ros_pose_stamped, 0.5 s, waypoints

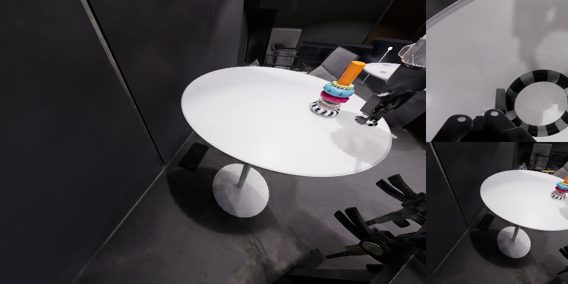R 455 -143 58, -2 1 -100, 17 99 0, 60. Camera 349 496 330, 62 -30 -73, -42 -91 1
pose: {position: {x: 0.4550, y: -0.1427, z: 0.0580}, orientation: {x: -0.086, y: -0.996, z: -0.003, w: 0.012}}
gripper: {position: 0.0603}

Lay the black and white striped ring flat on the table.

pose: {position: {x: 0.4600, y: -0.1431, z: 0.0101}, orientation: {x: -0.087, y: -0.996, z: -0.002, w: -0.001}}
gripper: {position: 0.0503}
